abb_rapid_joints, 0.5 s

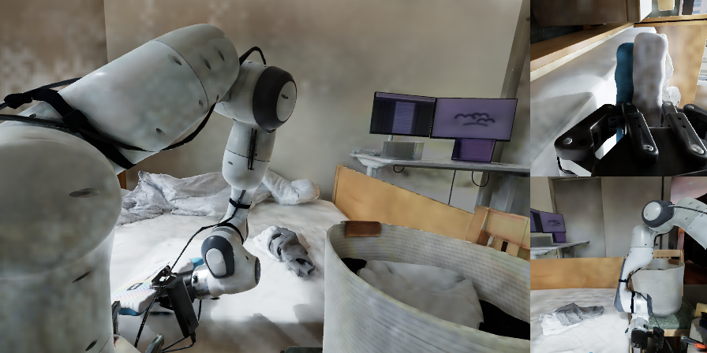R joints -13 49 18 -136 68 124 -85, 267 255 84, -34 87 -35, -8 34 94, 23. Camera -73 -303 552, 86 48 -17, 49 -87 5
MoveAbsJ [-12.7,48.9,17.5,-135.9,67.9,124.2,-85.3], vmax, fine, tool0;
g_MoveTo 23.4;

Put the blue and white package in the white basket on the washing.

MoveAbsJ [-14.1,36.8,19.5,-143.4,68.1,120.6,-80.4], vmax, fine, tool0;
g_MoveTo 0.0;
